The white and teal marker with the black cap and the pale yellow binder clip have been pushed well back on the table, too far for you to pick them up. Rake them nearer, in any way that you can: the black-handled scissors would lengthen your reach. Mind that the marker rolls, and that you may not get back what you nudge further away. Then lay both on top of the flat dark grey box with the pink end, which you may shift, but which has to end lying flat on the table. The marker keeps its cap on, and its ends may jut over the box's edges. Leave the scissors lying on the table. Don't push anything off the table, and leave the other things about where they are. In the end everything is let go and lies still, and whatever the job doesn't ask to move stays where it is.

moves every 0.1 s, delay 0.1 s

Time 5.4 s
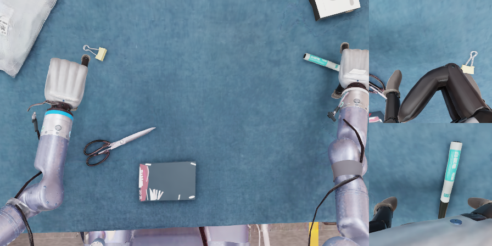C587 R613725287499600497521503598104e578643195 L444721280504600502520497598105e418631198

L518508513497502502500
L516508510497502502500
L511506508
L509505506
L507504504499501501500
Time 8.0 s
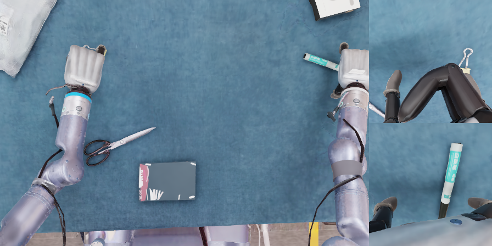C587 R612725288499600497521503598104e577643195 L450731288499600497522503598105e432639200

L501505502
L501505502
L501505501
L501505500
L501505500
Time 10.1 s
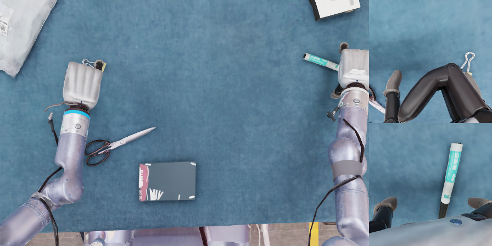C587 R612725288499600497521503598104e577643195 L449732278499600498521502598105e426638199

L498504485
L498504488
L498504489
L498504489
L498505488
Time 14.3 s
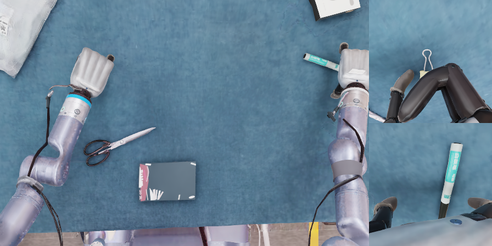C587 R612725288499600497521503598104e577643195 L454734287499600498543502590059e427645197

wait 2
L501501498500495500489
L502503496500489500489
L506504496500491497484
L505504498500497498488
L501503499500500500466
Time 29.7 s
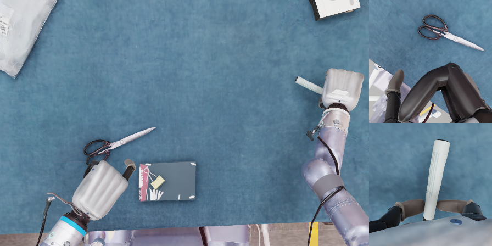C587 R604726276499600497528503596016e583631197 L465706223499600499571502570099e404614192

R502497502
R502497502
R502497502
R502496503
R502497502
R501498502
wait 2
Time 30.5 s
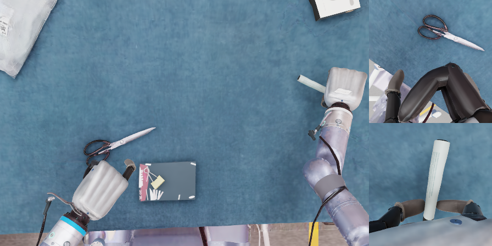C587 R604725276499600499528502596016e584629197 L465706223499600499571502570099e404614192

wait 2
R493500495500497500490
R485500491500495500490
R478499486500492499490
R474497484501491499490
R475498484500491499490
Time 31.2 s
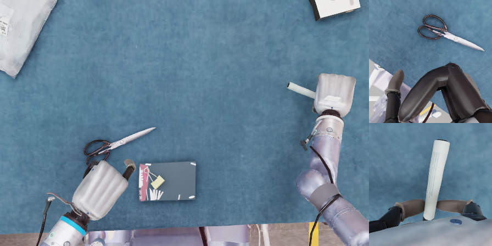C587 R596725272499600499520502598016e585627196 L465706223499600499571502570099e404614192

R475498484500491500490
R473498482501490500490
R473499482500490499490
R473499482500490499490
R472498483501490500490
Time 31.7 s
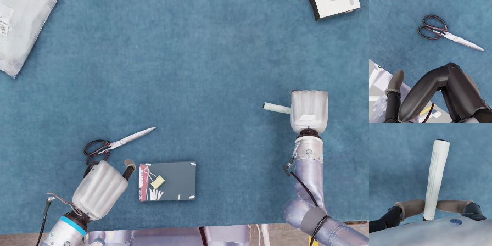C587 R580724262500600499500501600016e588625195 L465706223499600499571502570099e404614192

R473499482500491500490
R473499482500491499490
R471499482500490499490
R470500482500490500490
R470500481500490500490
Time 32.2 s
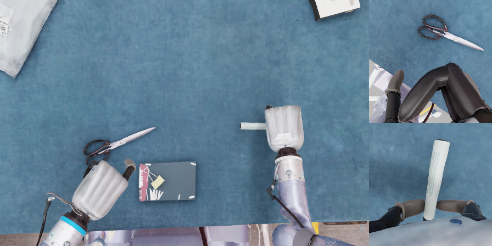C587 R565724252500600499483501599016e587626195 L465706223499600499571502570099e404614192

R470500481500490500490
R470500481500490500490
R470500482500490500490
R469500481500490500490
R469500481499490500490
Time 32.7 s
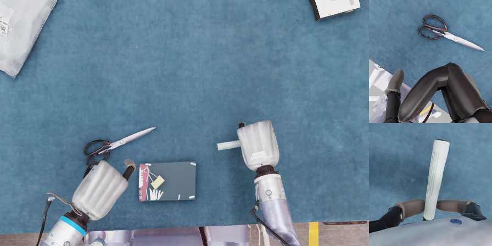C587 R551723244501600499468501595016e585628196 L465706223499600499571502570099e404614192

R470500481499490501490
R470500481500489501490
R470501481500490500490
R469500481500490500490
R468500480500490500490
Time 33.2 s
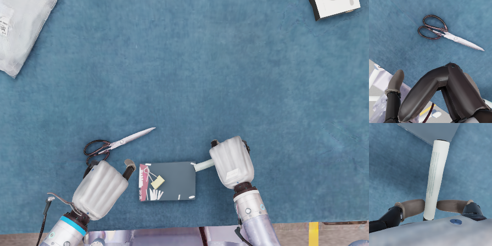C587 R536723234501600499451501587016e581631198 L465706223499600499571502570099e404614192

R469500480500490500490
R469501481499490500490
R470502481499490500490
R472502482500491501490
R476506484500493501490
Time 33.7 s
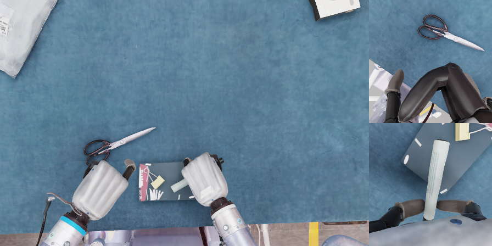C587 R520723225501600499437501577016e574634199 L465706223499600499571502570099e404614192

R480509487500495500490
R484509489499496500490
R487507491499497500490
R493505495
R495506496
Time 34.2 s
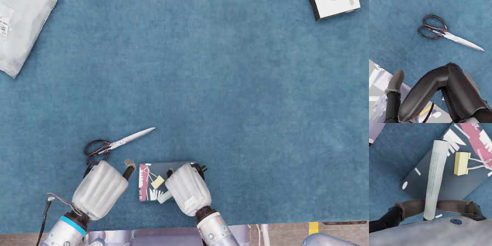C587 R512726219501600499431501572016e569639199 L465706223499600499571502570099e404614192

R496507497500499500490
R496507496
R496507496
R496507495
R498507496
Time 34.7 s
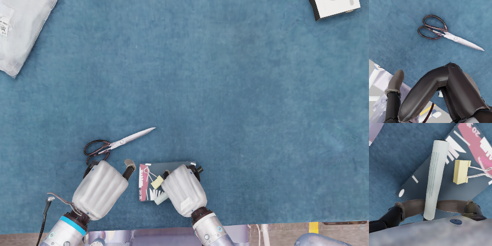C587 R510729218501600499430501571016e567642198 L465706223499600499571502570099e404614192

R500506498
R500504499
R499502498
R500502498
R500501498
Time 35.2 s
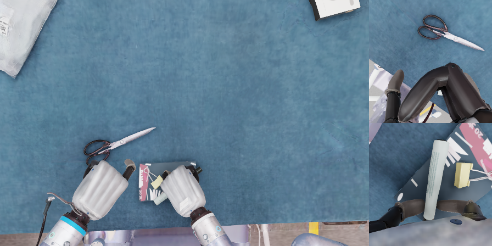C587 R509731218501600499430501571016e567644198 L465706223499600499571502570100e404614192

R500501498
hold
hold
R500501499500499500514
R500501500500499500506
R500500501
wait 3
R500498500500500500514
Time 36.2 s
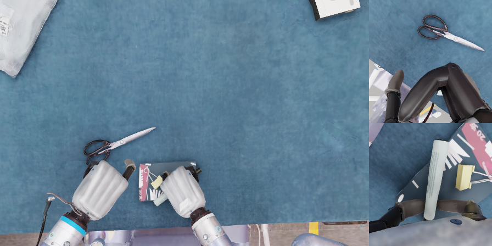C587 R509731217501600499429501571016e567644198 L465706223499600499571502570100e404614192

R500497500500500500514
R500496501500500500521
R501495501500500500517
R500489500500500500512
R500483500500500500507
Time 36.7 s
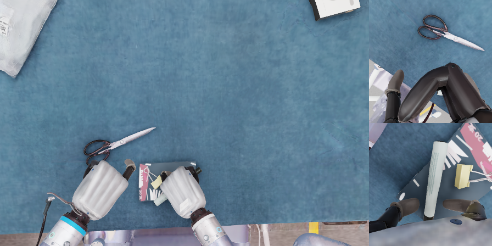C587 R509729217501600499429501571037e568641198 L465706223499600499571502570100e404614192

R512478504501500500518
R525476507501501500517
R534481509501501500529
R535487507500500500524
R536491506500500499513
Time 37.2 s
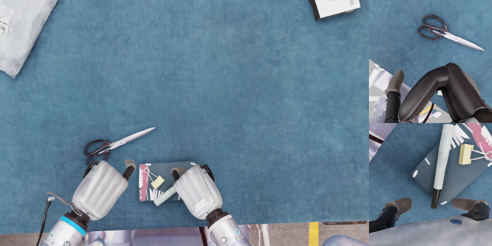C587 R519719220500600499430500571067e576631200 L465706223499600499571502570100e404614192

R521495504500500499505
R523488503500500499521
R530478503500499500521
R525473506501500499518
R509474502500500499511
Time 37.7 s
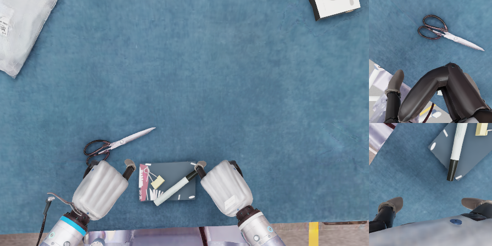C587 R533711222501600499430501571092e586619197 L465706223499600499571502570100e404614192

R499485499499499500507
R500496501
hold
hold
hold
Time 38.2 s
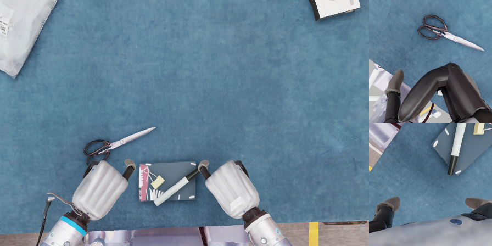C587 R534706222501600499429502571098e587611196 L465706223499600499571502570100e404614192

hold
hold
hold
hold
hold
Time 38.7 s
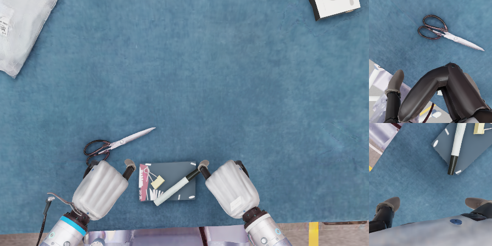C587 R534706223501600499429502571098e587611196 L465706223499600499571502570100e404614192

hold
hold
hold
hold
hold
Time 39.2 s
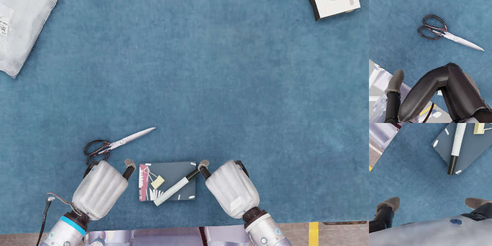C587 R534706223501600499429502571098e587611196 L465706223499600499571502570100e404614192

done
